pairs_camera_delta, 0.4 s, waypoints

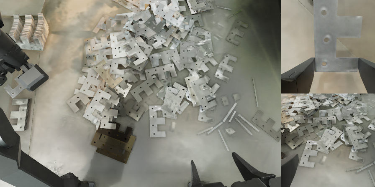R 152 141 384, -16 -63 76, 98 -17 7, 86. L -338 -66 580, -6 32 95, -72 -67 18, 45. Camera 615, 1 -27 -96

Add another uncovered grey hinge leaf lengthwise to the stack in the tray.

L: position x=-45 y=+66 z=+4 rotation rx=-1.7 ry=-9.5 rz=-34.9 grip=-7
